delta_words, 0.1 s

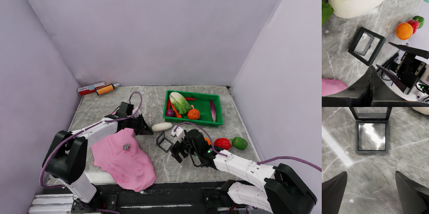R 91 762 312, -61 65 46, 60 0 80, 84. L -50 716 388, 74 64 21, 63 -77 13, 0. Camera 823, 0 79 62, 100 -1 0

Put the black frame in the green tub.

R left 4 up 5 away 1 tipaway 1 tipleft 1 open 1 L right 0
